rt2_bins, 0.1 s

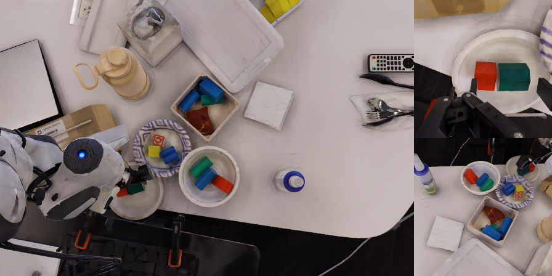R 273 36 47, -17 -10 -98, 48 -88 1, 76. Camera 338 -153 1177, 8 1 -100, 17 -98 0

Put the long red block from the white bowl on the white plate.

0 131 124 138 130 125 134 34
